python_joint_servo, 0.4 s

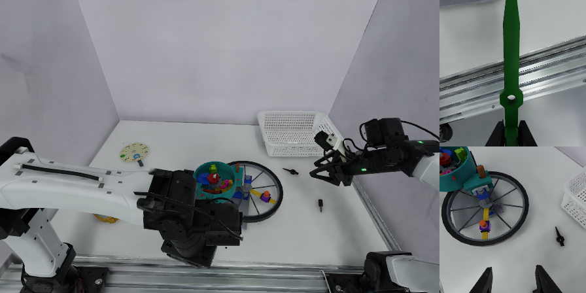R joints 5 60 51 -45 -35 -39, 256 -281 210, 42 61 -67, 82 -57 0, 44. L joints -90 102 91 -75 -8 -73, 24 56 164, 14 -6 -99, -30 -95 2, 10. Camera -174 11 666, 75 0 -66, 2 -100 2
right.servo_j([0.080, 1.052, 0.890, -0.789, -0.615, -0.685])
right.gripper.move(0.044)
left.servo_j([-1.576, 1.777, 1.585, -1.310, -0.139, -1.273])
left.gripper.move(0.010)

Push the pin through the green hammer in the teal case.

right.gripper.move(0.043)
left.servo_j([-1.559, 1.803, 1.575, -1.285, -0.165, -1.272])
left.gripper.move(0.000)
